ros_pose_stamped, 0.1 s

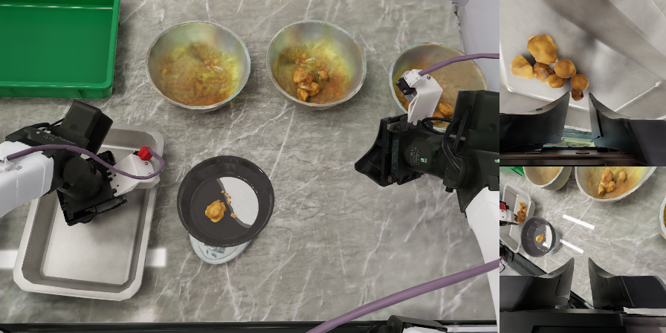R 292 -260 161, 54 49 -69, 39 -87 -32, 29. L 253 207 19, 4 -16 -99, -94 -35 1, 38. Camera 3 -10 848, 37 -8 -93, -2 -100 8
right_pose: {position: {x: 0.2923, y: -0.2595, z: 0.1607}, orientation: {x: -0.909, y: -0.132, z: -0.327, w: 0.223}}
right_gripper: {position: 0.0295}
left_pose: {position: {x: 0.2532, y: 0.2068, z: 0.0188}, orientation: {x: 0.820, y: -0.567, z: 0.062, w: 0.052}}
left_gripper: {position: 0.0381}

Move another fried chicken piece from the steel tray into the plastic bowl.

right_pose: {position: {x: 0.2924, y: -0.2596, z: 0.1609}, orientation: {x: -0.909, y: -0.131, z: -0.327, w: 0.222}}
right_gripper: {position: 0.0305}
left_pose: {position: {x: 0.2561, y: 0.2042, z: 0.0111}, orientation: {x: 0.820, y: -0.567, z: 0.063, w: 0.052}}
left_gripper: {position: 0.0333}
